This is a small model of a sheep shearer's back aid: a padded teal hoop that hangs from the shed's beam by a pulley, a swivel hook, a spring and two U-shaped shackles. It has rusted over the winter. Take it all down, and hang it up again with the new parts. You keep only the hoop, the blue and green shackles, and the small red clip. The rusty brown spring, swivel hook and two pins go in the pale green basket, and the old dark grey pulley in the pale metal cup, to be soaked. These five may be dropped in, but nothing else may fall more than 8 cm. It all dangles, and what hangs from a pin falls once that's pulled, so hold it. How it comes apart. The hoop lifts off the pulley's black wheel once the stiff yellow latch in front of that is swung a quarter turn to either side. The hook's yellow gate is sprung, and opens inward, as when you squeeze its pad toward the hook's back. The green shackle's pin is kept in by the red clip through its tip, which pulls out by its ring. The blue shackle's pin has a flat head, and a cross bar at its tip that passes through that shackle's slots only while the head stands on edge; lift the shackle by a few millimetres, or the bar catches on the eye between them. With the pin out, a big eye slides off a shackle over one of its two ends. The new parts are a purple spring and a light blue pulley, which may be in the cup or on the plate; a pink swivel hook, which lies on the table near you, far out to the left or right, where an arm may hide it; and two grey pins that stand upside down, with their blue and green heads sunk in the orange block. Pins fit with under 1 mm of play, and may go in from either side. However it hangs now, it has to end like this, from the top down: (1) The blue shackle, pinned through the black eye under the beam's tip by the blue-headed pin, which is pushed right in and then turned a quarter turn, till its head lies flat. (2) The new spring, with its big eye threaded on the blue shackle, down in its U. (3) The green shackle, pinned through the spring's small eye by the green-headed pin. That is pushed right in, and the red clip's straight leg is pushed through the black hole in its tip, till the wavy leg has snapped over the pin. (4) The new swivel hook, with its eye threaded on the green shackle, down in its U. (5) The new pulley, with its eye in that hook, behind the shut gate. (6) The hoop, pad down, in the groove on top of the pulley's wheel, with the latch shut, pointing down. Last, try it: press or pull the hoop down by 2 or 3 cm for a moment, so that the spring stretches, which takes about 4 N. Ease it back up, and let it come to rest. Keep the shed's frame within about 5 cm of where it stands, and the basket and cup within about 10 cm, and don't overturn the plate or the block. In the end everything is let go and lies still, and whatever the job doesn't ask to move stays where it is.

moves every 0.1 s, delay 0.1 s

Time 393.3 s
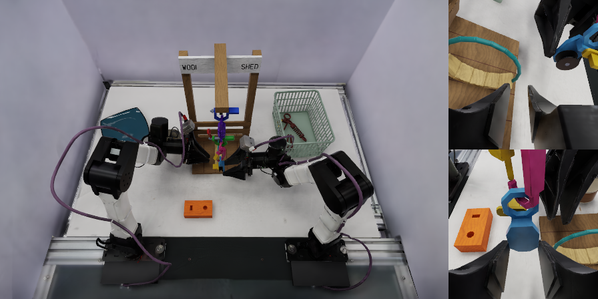C559 R501712357401511501501504600034 L488721371599513502507454411021

L500505496497503500500
L500504496497503500500
L500503496497503499500
L500502497497503499500
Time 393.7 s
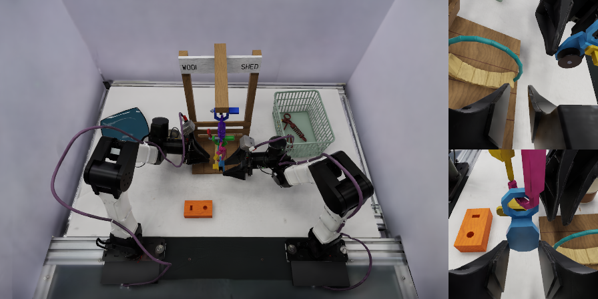C559 R501712357401510501501503600034 L488722371599513501507454411021

L500501496497503499500
L500499497
L500498498
hold
